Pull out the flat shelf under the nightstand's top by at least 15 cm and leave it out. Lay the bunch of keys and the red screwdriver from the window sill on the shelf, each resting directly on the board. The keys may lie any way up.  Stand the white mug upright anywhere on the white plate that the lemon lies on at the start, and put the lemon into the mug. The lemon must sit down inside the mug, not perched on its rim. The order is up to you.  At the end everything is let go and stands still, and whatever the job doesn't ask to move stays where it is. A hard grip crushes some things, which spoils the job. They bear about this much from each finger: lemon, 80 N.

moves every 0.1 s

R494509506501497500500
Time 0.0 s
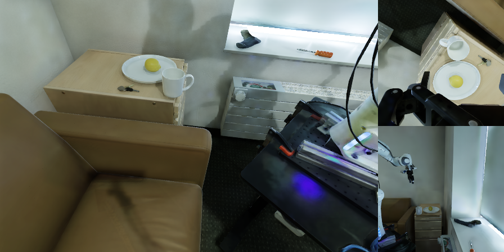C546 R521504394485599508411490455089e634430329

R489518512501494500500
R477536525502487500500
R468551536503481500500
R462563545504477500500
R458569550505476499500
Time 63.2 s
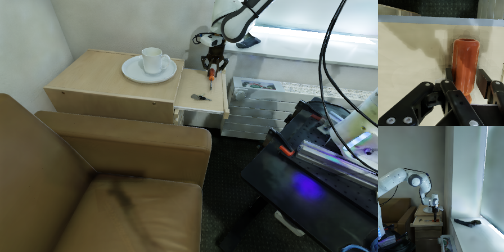C546 R540624463500600500599500489042e611482408

R500497500500500500525
R498486502501500500516
R497476502501500500507
R497456502
R498438500
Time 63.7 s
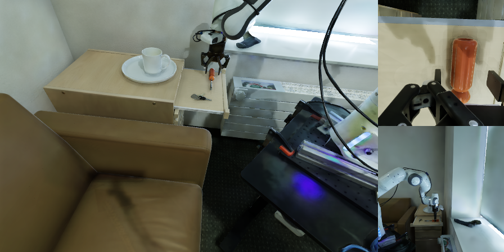C546 R540619464500600500599500489063e611480407

R500430499
R502430497
R504442495
R505455494
R504472495
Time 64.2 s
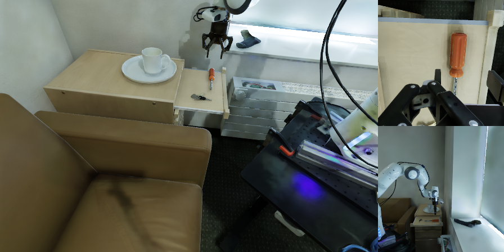C546 R539599464500600500599500489063e615468402

R503485496
R502492497
R501495497
R500494498
R499493499
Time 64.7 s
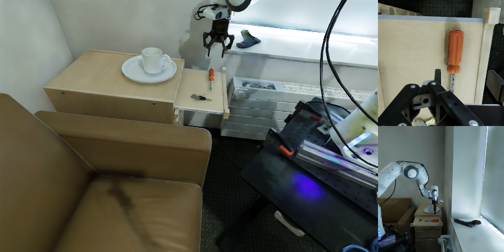C546 R540597463501600500599499489063e616466401

R499493500
R500494500
R501497500
hold
hold
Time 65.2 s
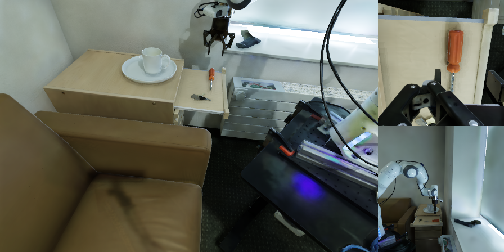C546 R540596463501600500599499489063e616465400

hold
hold
hold
hold
hold
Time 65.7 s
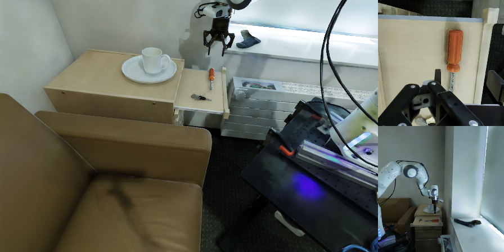C546 R540596463501600500599499489063e616465400

hold
hold
hold
hold
hold
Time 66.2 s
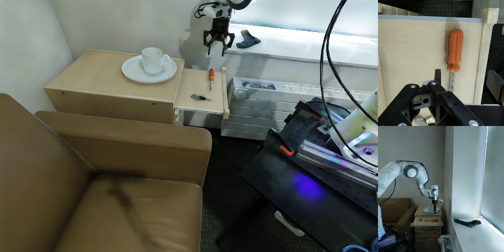C546 R540596463501600500599499489063e616465400

hold
hold
hold
hold
hold
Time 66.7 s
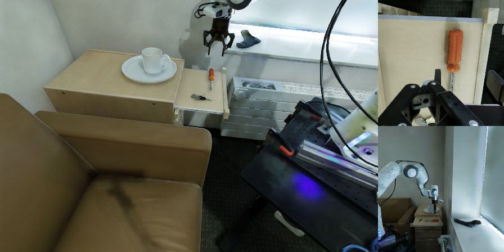C546 R540596463501600500599499489063e616465400

done
